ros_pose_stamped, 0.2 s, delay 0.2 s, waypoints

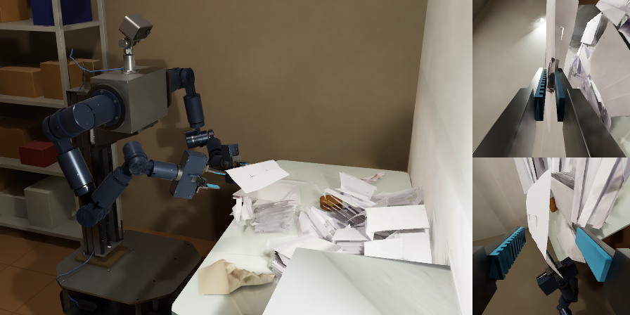R 536 -209 223, 61 72 -34, -35 -14 -92, 52. L 553 28 196, 74 -62 26, 20 -18 -96, 9. Base. Camera 1183 -1747 915, -33 88 -34, 94 35 0
right_pose: {position: {x: 0.5358, y: -0.2086, z: 0.2227}, orientation: {x: -0.740, y: 0.350, z: -0.149, w: 0.554}}
right_gripper: {position: 0.0518}
left_pose: {position: {x: 0.5529, y: 0.0282, z: 0.1957}, orientation: {x: -0.258, y: 0.549, z: -0.722, w: 0.334}}
left_gripper: {position: 0.0087}
base: {forward: 0.0000, left: 0.0000, turn_left: 0.000}

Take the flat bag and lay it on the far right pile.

right_pose: {position: {x: 0.5509, y: -0.1922, z: 0.2127}, orientation: {x: -0.744, y: 0.349, z: -0.151, w: 0.550}}
right_gripper: {position: 0.0436}
left_pose: {position: {x: 0.5525, y: 0.0286, z: 0.1960}, orientation: {x: -0.260, y: 0.549, z: -0.721, w: 0.334}}
left_gripper: {position: 0.0000}
base: {forward: -0.0009, left: -0.0001, turn_left: 0.000}
